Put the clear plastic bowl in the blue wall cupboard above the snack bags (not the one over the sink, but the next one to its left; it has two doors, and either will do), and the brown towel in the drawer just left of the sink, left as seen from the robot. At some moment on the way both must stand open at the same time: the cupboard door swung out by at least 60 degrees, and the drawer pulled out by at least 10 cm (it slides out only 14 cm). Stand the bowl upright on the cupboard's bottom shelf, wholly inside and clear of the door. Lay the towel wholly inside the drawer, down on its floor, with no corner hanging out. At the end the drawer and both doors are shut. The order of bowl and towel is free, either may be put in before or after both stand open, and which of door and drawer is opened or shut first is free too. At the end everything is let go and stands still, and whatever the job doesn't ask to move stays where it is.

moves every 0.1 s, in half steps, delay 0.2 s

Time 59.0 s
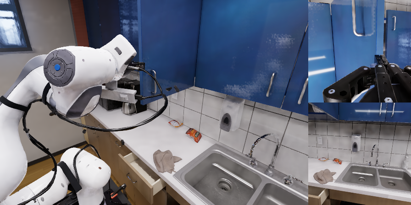C522 R487526408531513594405499531002e393607314

R561494569490496501500
R551492578492498499500e532424522
R540492584492500499500
R533494579493502498500
R503496584493502498500
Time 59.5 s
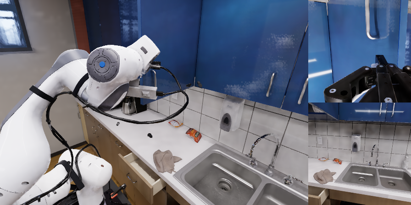C522 R497526418523514596403499524000e404598313

R472496584493502498500
R468498567493502498500
R458502568496508498500
R452506573496510501500
R445510584497514503500
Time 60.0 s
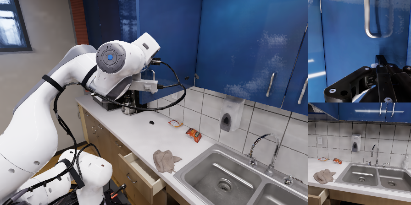C522 R496525430522515596403500522000e405592315

R453514571497514503500
R456516575496514501500
R461516578496516501500
R459514588497516503500
R470514576497514503500
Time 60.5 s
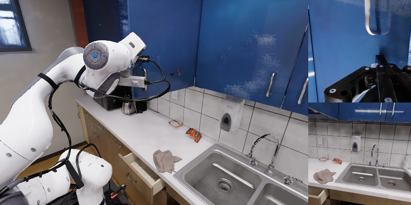C522 R485524441525514596403501525000e402591317

R471514583495512504500
R475512587496512501500
R471510596497514503500
R478510585496512501500e468456549
R479512589496514501500
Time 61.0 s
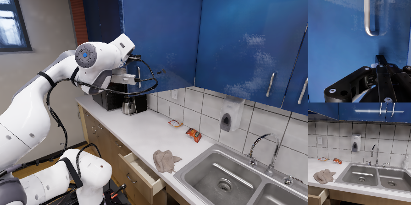C522 R478524454529512595404500529000e398588321

R483512594496514501500
R482510602497514503500
R487510590497512503500
R491510594497512503500
R492508599497512503500
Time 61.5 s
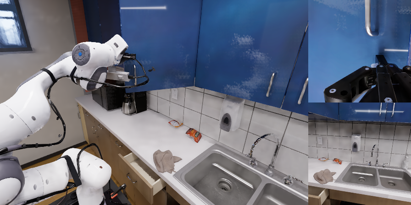C522 R472524468534512593406500534000e394581328

R490504608498512501500
R491502594497510500500
R495500602497510500500
R499498606498508501500
R498496615498510501500
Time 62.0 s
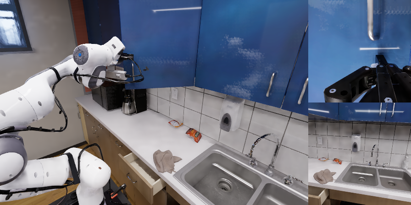C522 R469526482538511592408500539000e393574337

R499496601498508501500
R504496607498508501500
R507496610500508503500
R509496618500508503500
R507496604500506503500
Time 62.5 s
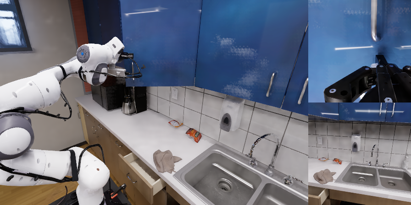C522 R468526496542511590410501543000e392566348

R511496609498506501500
R515496610500506500500
R517496619500508500500
R514498603500506500500
R520498607500506500500
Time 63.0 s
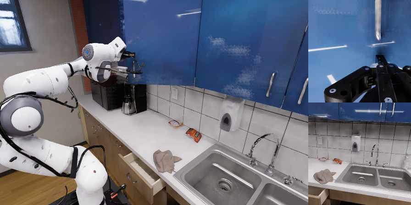C522 R470526511546510588411500546000e392560362

R524496608501506502500
R528496616501506502500
R525496600
R529496602501504502500
R533494603501504502500
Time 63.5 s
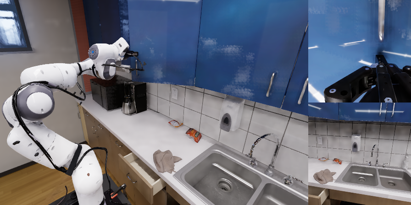C522 R474526526550510586414500551000e393556378

R537494608503506500500
R531494595
R535494594503504500500
R539490593
R545488599503504500500
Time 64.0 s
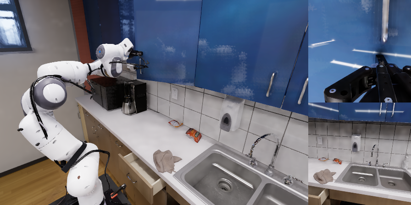C522 R480527541554509584416501554000e396555394

R537488584
R543486581504502502500
R546484579505502503500
R546482579505502503500
R545482572504502502500
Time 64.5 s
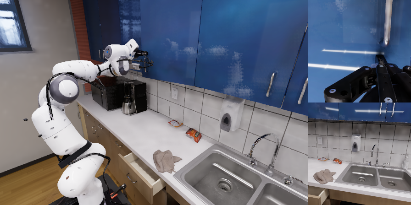C522 R488528554557508581418502557000e402556409

R539480561
R530478551503502503500
R518478537
R513478531
R509480526
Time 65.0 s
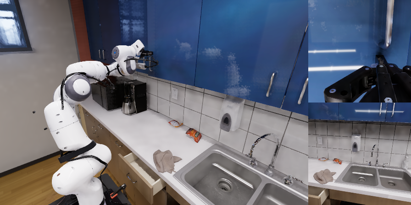C522 R497528565559507580419502559000e409559420

R509482526503502503500
R505482522
R506484519
R506484519
R506484519
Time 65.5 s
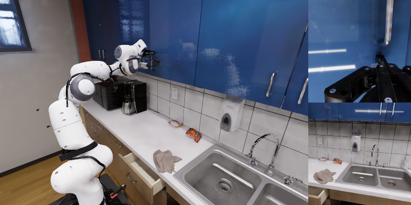C522 R500527568559507580420501559000e413560424

R507484520
R504484517
R500500500500500500500
hold
hold
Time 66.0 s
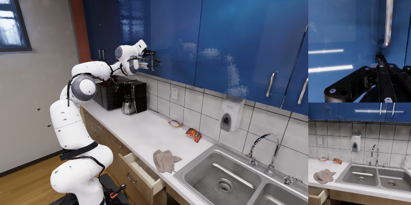C522 R501528569559507580420501559000e413560425

hold
R481496477495504504540
R461488457494506508540
R441482443491508511540
R436484452493506514532
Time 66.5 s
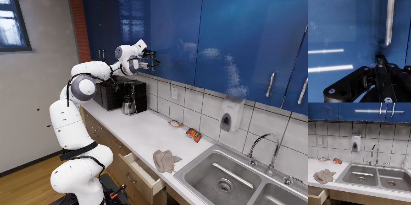C522 R501528567560507579420503560007e412560424

R440490457493506514540
R452498462493506514540
R462500464495508512540
R467502468496508511540
R472504474495506510531
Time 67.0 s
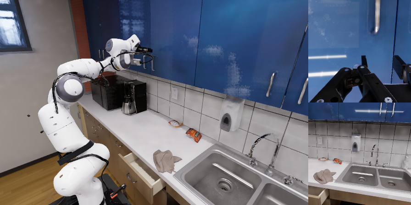C522 R491524559562514577422502562051e403559416

R476506478497506508523
R479506481497506508514
R481508484497506508505
R481508484497506508500
R480508486497506508500
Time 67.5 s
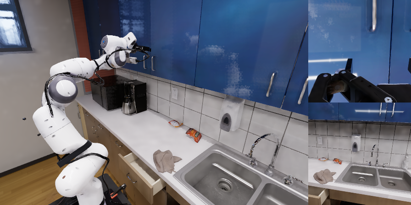C522 R487522554563517576423502564087e399559413

R482508489498504507500
R486510493498504507500
R490512495500504506500
R495514497500504506500
R495512497500504506500
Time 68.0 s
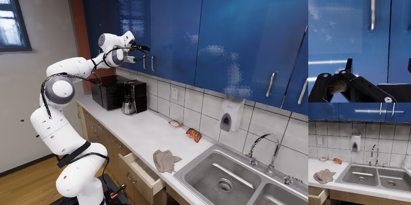C522 R485521552564519575424502565087e397559411

R493512498500502506500
R493510498
R494506500
hold
hold
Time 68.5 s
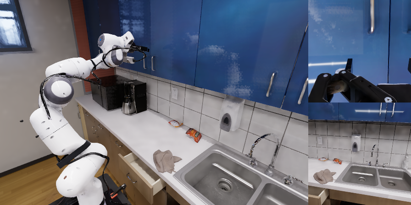C522 R484523552564520574424500565087e396559411

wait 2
R506512500497500500500e500502503
R517548499488502502500e495504507
R533602496477504507500e486510512
R552664487464506510500e479518518
R569722476451506513500e471526527
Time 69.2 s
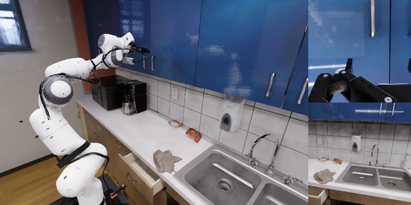C522 R486527551564524573425499566087e395560411

R580770455441506517500e464534538
R563702462455504509500e472530535
R563722441452504512500e467536539
R559754415447500519500e464544544
R544702431456498514500e471536537
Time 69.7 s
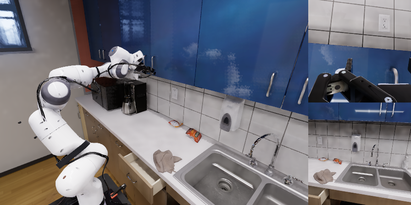C522 R497567545561552560427508568087e391563414

R547730404455498518500e468544546
R542754377453496525500e466552550
R529698402463496518500e473544542
R528714376463494521500e472550547
R516722358464492526500e472556550
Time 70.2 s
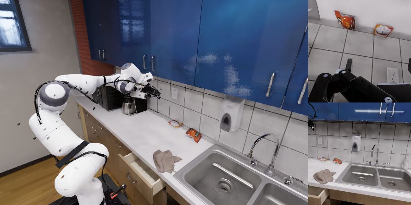C522 R505611527549576542425513564087e386569420

R509670390473492521500e477548541
R507674373476492521500e476554546
R499670367480490523500e478558548
R492676355484490524500e479562549
R493664353487490522500e482562550
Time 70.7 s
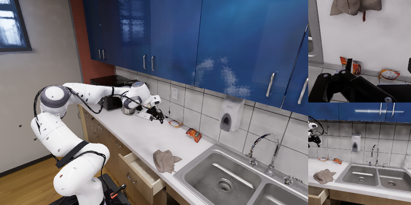C522 R507646503533590529422508562087e383576426

R492634370490492516500e485558544
R492600401493492511500e487550537
R492566438494492505500e489538528
R494540471496490501500e493528519
R495522494494490500500
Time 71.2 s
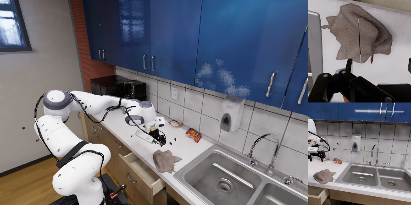C522 R506672478519595526421499561087e380583432

R495516504496490498500
R495514507496492501500
R495514507496492501500
R495516507496492501500
R498512507497494500500
